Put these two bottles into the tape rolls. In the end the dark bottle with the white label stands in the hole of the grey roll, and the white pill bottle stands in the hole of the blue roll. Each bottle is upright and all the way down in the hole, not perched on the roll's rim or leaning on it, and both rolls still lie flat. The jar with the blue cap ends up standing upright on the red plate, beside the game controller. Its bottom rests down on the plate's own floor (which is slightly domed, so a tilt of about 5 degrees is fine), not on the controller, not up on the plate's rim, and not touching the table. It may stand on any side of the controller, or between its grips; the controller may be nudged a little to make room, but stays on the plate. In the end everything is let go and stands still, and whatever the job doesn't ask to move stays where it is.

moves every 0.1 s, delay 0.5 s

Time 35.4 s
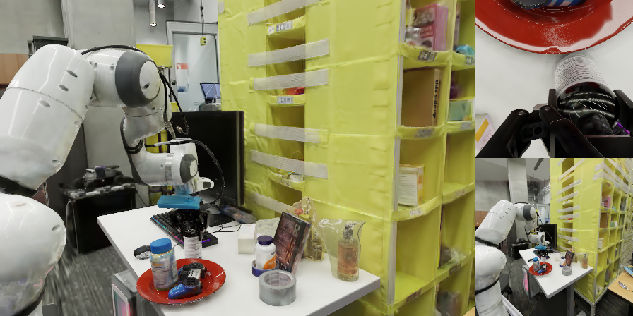C509 R456612516502600507404500528059e434486412

R554482440499514503490
R561490433499516503490
R563492432500516503490
R561491435502516502490
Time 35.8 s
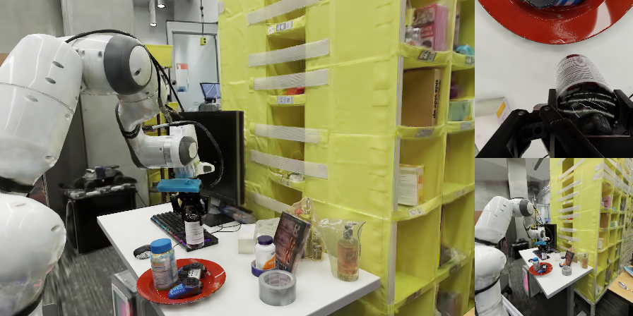C509 R459597515504600507405502531059e432480406

R559490438503515501490
R558490439503515501490
R558490439503514501490
R559491440503514501490
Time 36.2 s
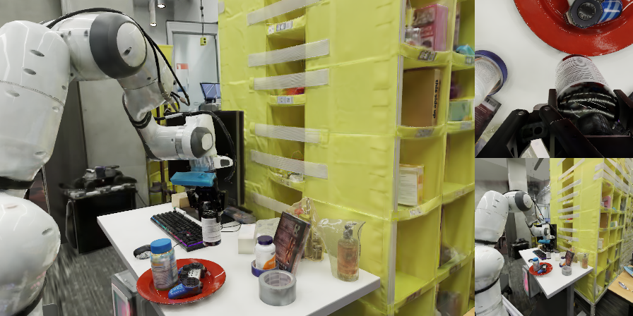C509 R477592500505600505411502546059e434475398

R555493445503511501490
R551495449503509502490
R537502462504505502490
R526507473504503501490
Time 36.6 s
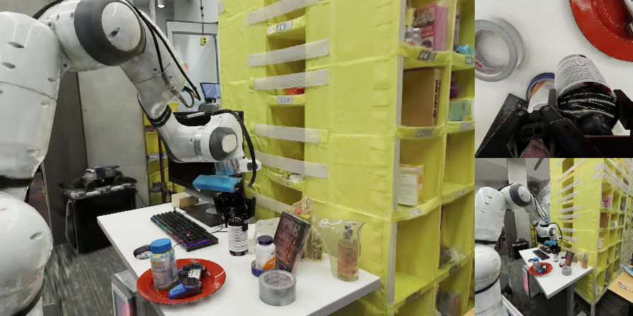C509 R497592481506600503422502562059e436472391

R512513488503500501490
R503518498503499501490
R498514504503498502490
R498508505503498501490
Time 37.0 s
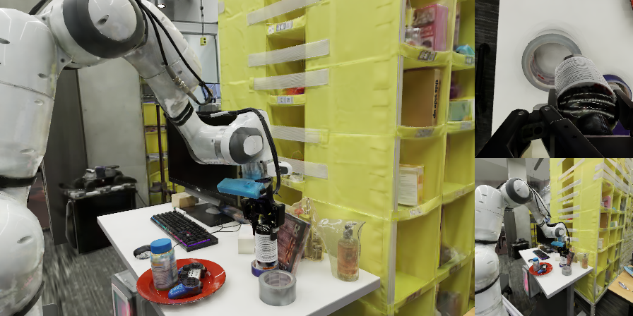C509 R516592462506600503432502573059e439471386

R499502506503497501490
R499497506503497501490
R499496505503497501490
R498496505503497501490
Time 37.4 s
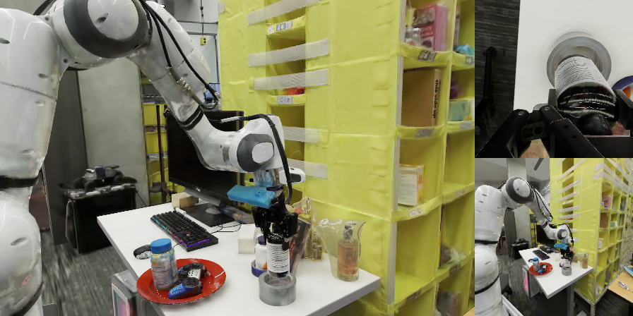C509 R521596456507600503435502576059e441471385

R499496504502498501490
R499496503
R500497501
R501497500
